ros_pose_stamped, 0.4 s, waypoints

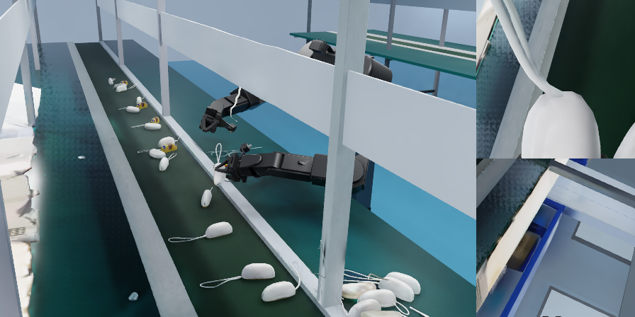R 506 -133 240, 54 81 -20, -20 36 91, 3. L 507 50 133, 66 -69 -30, -60 -25 -76, 29. Camera 1038 1681 808, -33 -88 -34, -94 35 0
right_pose: {position: {x: 0.5056, y: -0.1326, z: 0.2402}, orientation: {x: 0.081, y: 0.772, z: 0.558, w: 0.293}}
right_gripper: {position: 0.0027}
left_pose: {position: {x: 0.5071, y: 0.0497, z: 0.1328}, orientation: {x: -0.523, y: 0.613, z: -0.592, w: 0.035}}
left_gripper: {position: 0.0295}

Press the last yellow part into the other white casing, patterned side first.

right_pose: {position: {x: 0.5046, y: -0.1338, z: 0.2339}, orientation: {x: 0.085, y: 0.773, z: 0.558, w: 0.288}}
right_gripper: {position: 0.0036}
left_pose: {position: {x: 0.5254, y: 0.0847, z: 0.1079}, orientation: {x: -0.630, y: 0.600, z: -0.493, w: 0.005}}
left_gripper: {position: 0.0164}
